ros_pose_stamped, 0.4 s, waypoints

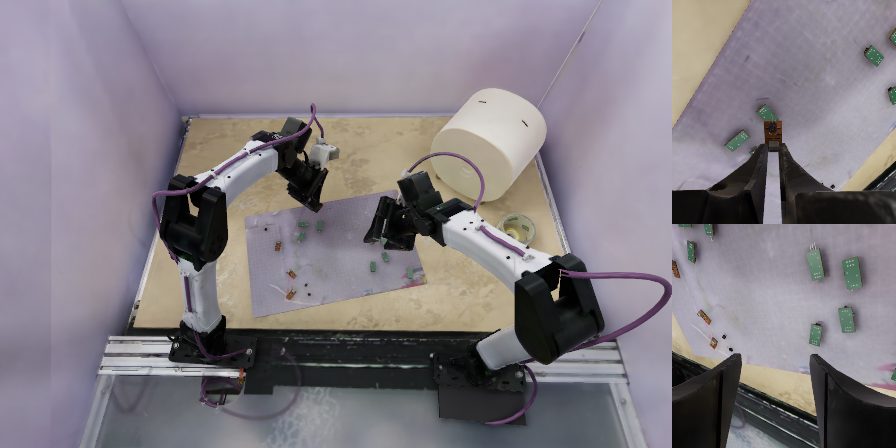R 269 -67 106, 32 48 -82, -1 -86 -51, 54. L 370 100 86, 11 -45 -89, -55 -77 32, 7. Camera -139 -23 915, 48 7 -87, 8 -100 -3
right_pose: {position: {x: 0.2693, y: -0.0669, z: 0.1061}, orientation: {x: -0.952, y: 0.046, z: -0.153, w: 0.262}}
right_gripper: {position: 0.0539}
left_pose: {position: {x: 0.3701, y: 0.0999, z: 0.0861}, orientation: {x: 0.934, y: -0.268, z: 0.119, w: 0.205}}
left_gripper: {position: 0.0070}

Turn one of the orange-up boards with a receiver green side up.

right_pose: {position: {x: 0.2826, y: -0.0560, z: 0.1382}, orientation: {x: -0.881, y: 0.040, z: -0.170, w: 0.441}}
right_gripper: {position: 0.0544}
left_pose: {position: {x: 0.3442, y: 0.0718, z: 0.1156}, orientation: {x: 0.889, y: -0.172, z: 0.123, w: 0.407}}
left_gripper: {position: 0.0000}
